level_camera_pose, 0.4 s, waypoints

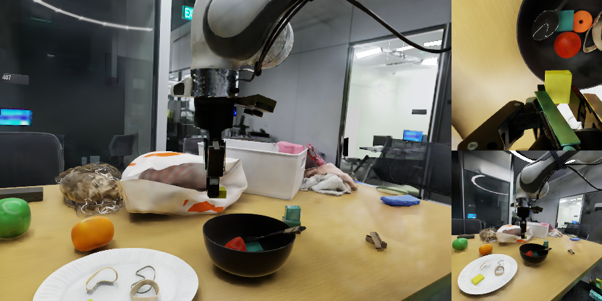R -17 143 537, 4 100 1, 14 0 -99, 26. Camera 279, 1 13 99, 100 -6 0
R496536384504600501514500401026

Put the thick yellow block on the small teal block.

R531537411500600500498500400000
